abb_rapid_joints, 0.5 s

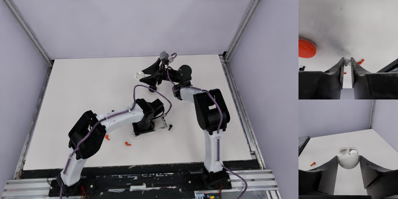R joints 14 126 78 71 -67 26, 458 -24 221, 13 98 17, 99 -12 -8, 49. L joints -53 125 95 -62 -1 25, 239 17 31, -1 3 -100, -98 -21 0, 15. Camera -83 -31 918, 50 -2 -86, -4 -100 0
T_ROB_R: MoveAbsJ [13.7,125.9,78.0,70.8,-66.6,25.7], vmax, fine, tool0;
T_ROB_R: g_MoveTo 49.5;
T_ROB_L: MoveAbsJ [-52.9,124.8,95.0,-62.0,-1.1,24.9], vmax, fine, tool0;
T_ROB_L: g_MoveTo 14.6;

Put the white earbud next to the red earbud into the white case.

T_ROB_R: g_MoveTo 7.4;
T_ROB_L: MoveAbsJ [-39.6,95.0,79.7,-55.4,5.8,20.1], vmax, fine, tool0;
T_ROB_L: g_MoveTo 0.0;
